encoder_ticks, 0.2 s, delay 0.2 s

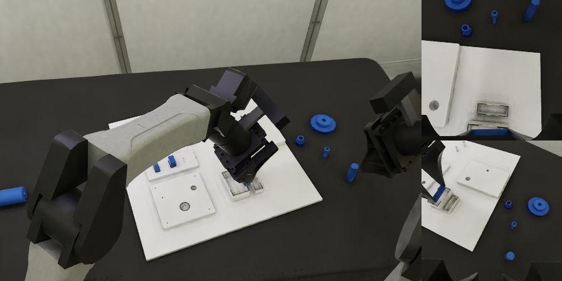R joints -39 87 67 -56 -43 -68, 283 -374 125, 57 41 -71, 57 -82 -1, 31. L joints -45 131 112 -41 16 24, 355 -143 59, 15 -53 -84, -96 -29 1, 46. Camera -121 -5 711, 66 -10 -75, -16 -99 -1
1601,3036,2813,1411,1562,1270,31,1539,3535,3320,1578,2227,2319,46

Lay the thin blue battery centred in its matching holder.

1601,3036,2813,1411,1562,1270,31,1525,3603,3396,1571,2256,2363,34
